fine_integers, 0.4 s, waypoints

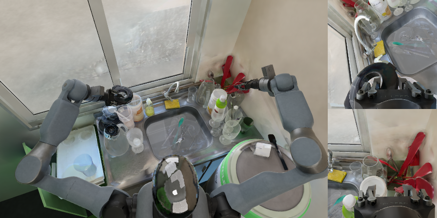R 640 -420 328, 63 28 -73, 41 -91 0, 59. L 554 253 290, 36 -55 -75, -90 1 -44, 38. Camera -112 41 1168, 57 -2 -82, -1 -100 1
63983,-41957,32783,-27251,-5794,-10841,5946,55380,25329,29031,18683,-21609,10673,3762

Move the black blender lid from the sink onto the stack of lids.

63984,-41960,32782,-27267,-5796,-10826,5941,55293,37770,29636,19692,-20748,11935,50
